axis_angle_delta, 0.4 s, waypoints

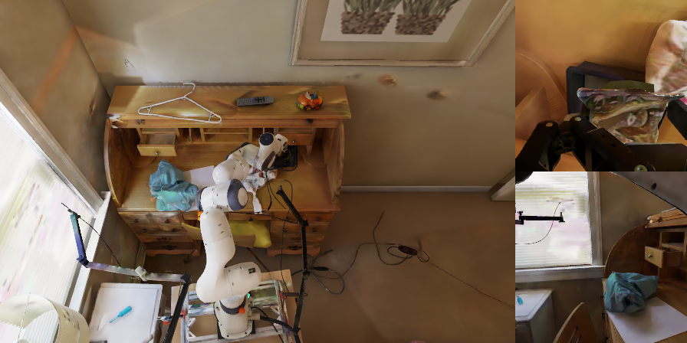R 706 -342 320, 28 -31 -91, 10 95 -29, 70. Camera -377 -51 1838, 56 -8 -83, -14 -99 1

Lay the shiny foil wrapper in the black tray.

position: 8.4 -3.3 -4.8; rotation: -0.20 -0.93 -0.31 16.7; gripper: 3.3
